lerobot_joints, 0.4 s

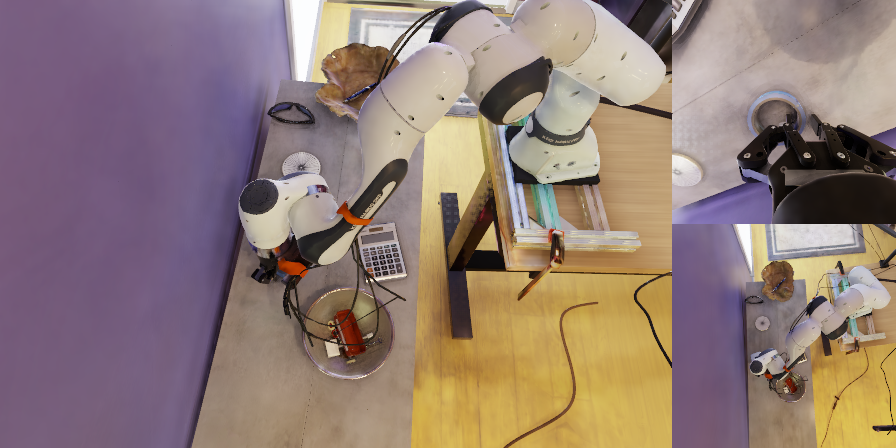R joints 30 57 -5 -80 5 137 57, 644 322 20, 0 0 -100, 53 85 0, 39. Camera 502 736 1058, 1 -46 -89, -100 -3 1
{"j1.pos": 30.4, "j2.pos": 56.7, "j3.pos": -4.8, "j4.pos": -80.2, "j5.pos": 5.3, "j6.pos": 137.3, "j7.pos": 56.9, "grip.pos": 45}

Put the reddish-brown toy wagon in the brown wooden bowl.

{"j1.pos": 30.4, "j2.pos": 53.8, "j3.pos": -4.8, "j4.pos": -83.2, "j5.pos": 5.9, "j6.pos": 138.5, "j7.pos": 58.2, "grip.pos": 44}
